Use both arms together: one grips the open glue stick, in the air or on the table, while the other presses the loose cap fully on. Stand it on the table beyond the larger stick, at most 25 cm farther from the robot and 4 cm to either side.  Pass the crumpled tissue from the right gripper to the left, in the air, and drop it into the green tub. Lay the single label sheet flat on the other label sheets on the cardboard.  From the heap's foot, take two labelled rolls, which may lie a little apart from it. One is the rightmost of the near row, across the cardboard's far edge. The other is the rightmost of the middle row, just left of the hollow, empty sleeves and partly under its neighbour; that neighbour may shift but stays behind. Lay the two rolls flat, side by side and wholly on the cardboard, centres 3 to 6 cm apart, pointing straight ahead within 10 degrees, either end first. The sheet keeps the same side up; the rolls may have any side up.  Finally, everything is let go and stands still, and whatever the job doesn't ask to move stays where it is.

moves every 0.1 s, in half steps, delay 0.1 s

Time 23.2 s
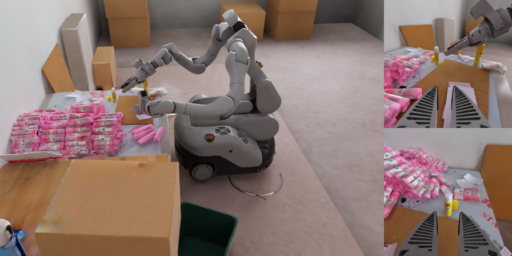C535 R391752724424561476469499595051e514743779 L421754675454542578587503550032e541705599 E500539

R492500497500500498500 L502492498
R491502495 L504494496502496500500
R492502495e487492511 L502492496504496500500
R492504495e488492515 L504496498504498500500
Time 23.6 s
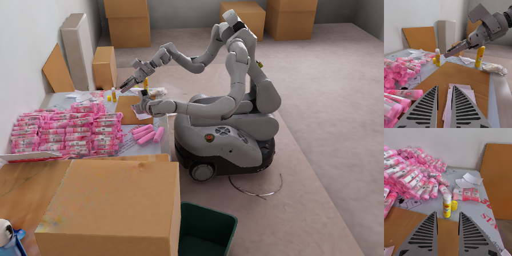C535 R390752724425561476469499595051e513742779 L421752675452540578586503551032e543704598 E500539

R490500501 L502496498
R494498499
R496498498
hold
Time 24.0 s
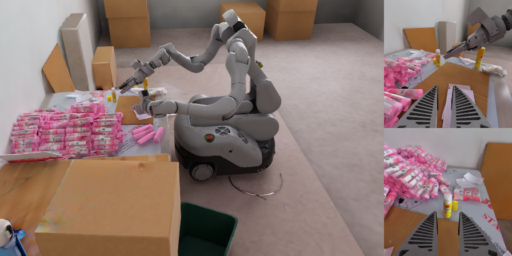C535 R389753724425562476469499595051e512741780 L422752675451539578585502552032e544705598 E500539

hold
hold
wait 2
R494504499500500498500
R488508497
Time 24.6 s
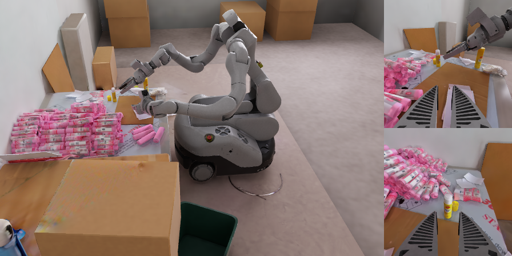C535 R388753724425562476469499595051e511741780 L422752675451539578585502552032e544705598 E500539

R477514491
R467520490
R460522494502502500500
R461524492
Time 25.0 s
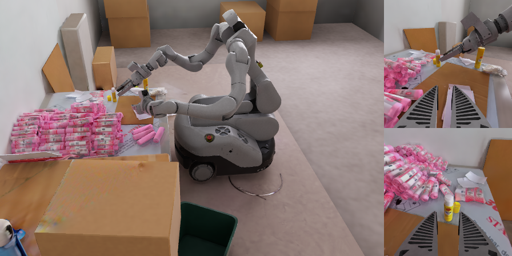C535 R384757721426562476468499595051e509739780 L422752675451539578585502552032e544705598 E500539

R467518492
R470514495
R478510498
R486506498
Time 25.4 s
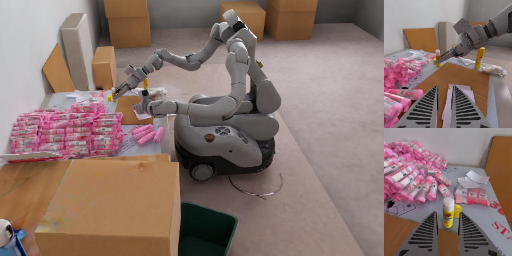C535 R377761720425562477469498595051e507738780 L422752675451539578585502552032e544705598 E500539

R494502499500500500460
R498500500500500500460
R500500500500500500469
R500500500500500500478
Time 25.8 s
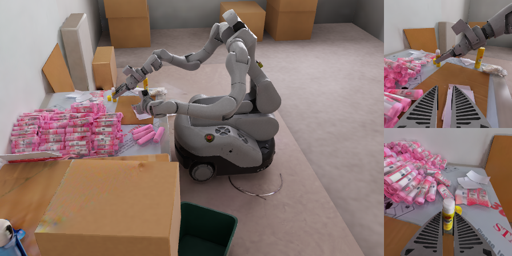C535 R376761720425562477469498595023e506737780 L422752675451539578585502552032e544705598 E500539

R500500500500500500478
R500500500500500500478
R500494502 L495500508500496500500
R500488504 L490498515
R501478508 L481502530498494498500
